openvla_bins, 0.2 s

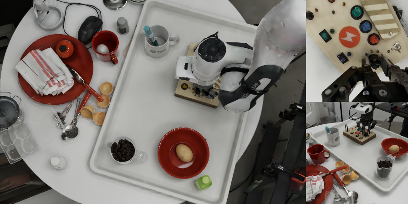R 153 -42 1441, 0 27 96, 62 76 -22, 24. Camera 1427, 0 -27 -96

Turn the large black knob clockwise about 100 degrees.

128 128 127 128 138 163 1
